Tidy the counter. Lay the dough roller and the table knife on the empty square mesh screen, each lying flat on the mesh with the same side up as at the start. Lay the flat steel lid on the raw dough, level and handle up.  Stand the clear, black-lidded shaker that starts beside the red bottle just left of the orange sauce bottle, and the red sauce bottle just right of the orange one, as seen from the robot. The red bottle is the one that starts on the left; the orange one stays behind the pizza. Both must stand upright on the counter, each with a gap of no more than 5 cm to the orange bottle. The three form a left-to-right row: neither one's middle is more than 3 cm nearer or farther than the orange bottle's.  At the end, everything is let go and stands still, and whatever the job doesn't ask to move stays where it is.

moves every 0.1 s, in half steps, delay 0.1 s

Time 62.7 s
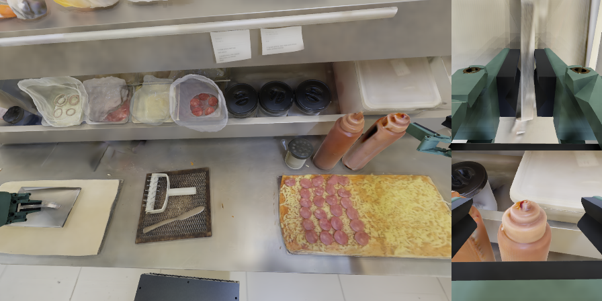C558 R602587318482534592598500519072e587605187 L322644288481593532495467594010e306623222

L500518498
L500516498
L500508500500500498520e507506486
L498502500500500498520e509504491
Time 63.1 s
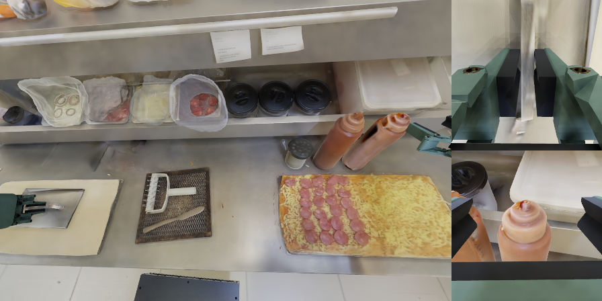C558 R602587318482534592598500519073e587605187 L322648288481593532495467594011e305624219

L500500500500500500518
L500500500500500500505
hold
hold
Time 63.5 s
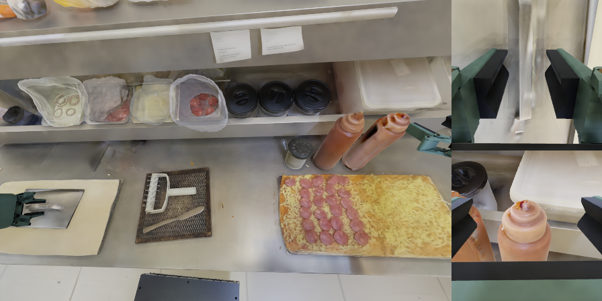C558 R602587318482534592598500519073e587605187 L322648288481593532495467594029e306624218

hold
L500488500
L500478500
L500474500500500500508
L500474500500500500508
L500474502502500500513
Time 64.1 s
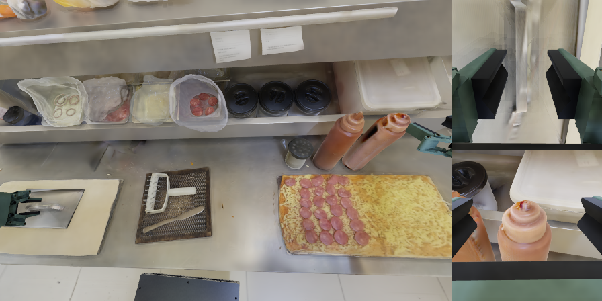C558 R602587318482534592598500519073e587605187 L322644288481593532495467594032e308623222

L500474502502500500509
L502474500500500500517
L502474500500500500513e524494524
L500474502500500500519e524494522
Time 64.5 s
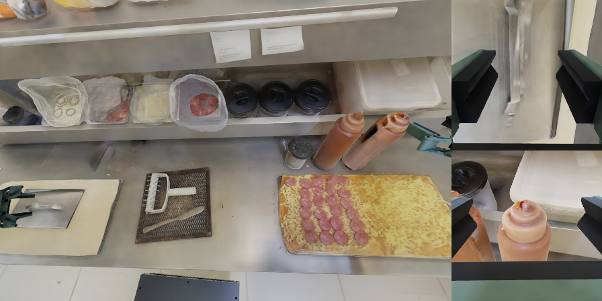C558 R602587318482534592598500519073e587605187 L322638288481593532495466594048e310622227

L500474502500500500513
L500472502500500500519
L500472502500500500513
L500486502500500500509
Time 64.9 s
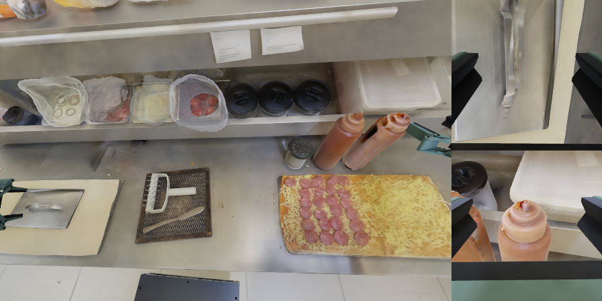C558 R602587318482534592598500519073e587605187 L322632288480593532495467594069e313620232

L500496500
hold
hold
hold
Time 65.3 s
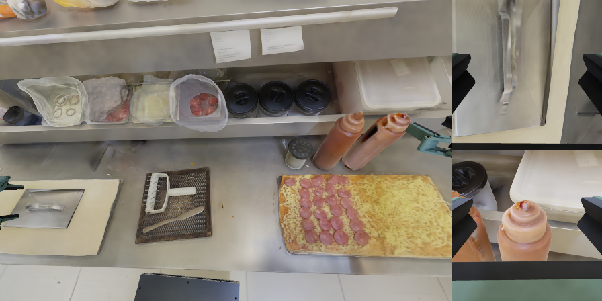C558 R602587318482534592598500519073e587605187 L322631288481593532495466594073e314620234

hold
hold
hold
hold
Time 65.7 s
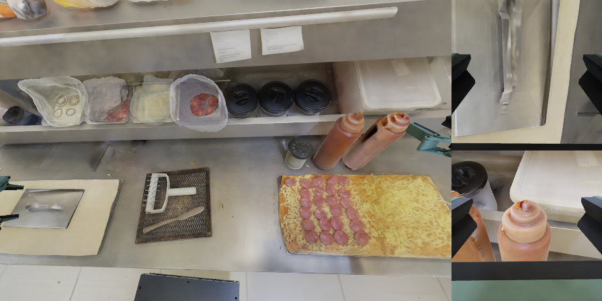C558 R602587318482534592598500519073e587605187 L322631288481593532495466594073e314620234

hold
hold
hold
hold
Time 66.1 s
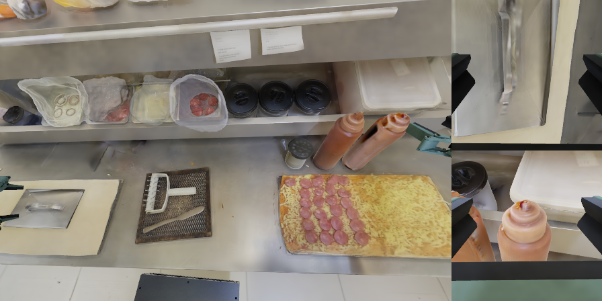C558 R602587318482534592598500519073e587605187 L322631288481593532495466594073e314620234

hold
hold
hold
hold
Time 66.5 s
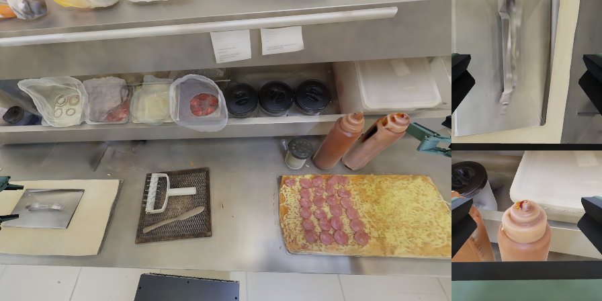C558 R602587318482534592598500519073e587605187 L322631288481593532495466594073e314620234

done
